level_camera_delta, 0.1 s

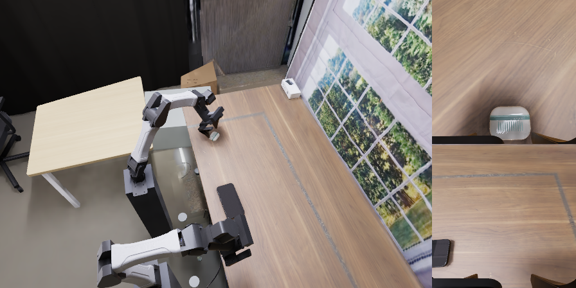R 74 981 273, 70 69 16, 23 -1 -97, 73. L -22 1166 947, 53 79 -31, -52 2 -86, 74. Camera 1197, 0 80 59, 100 0 0

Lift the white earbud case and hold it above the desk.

R500500500 L501516491497499502500
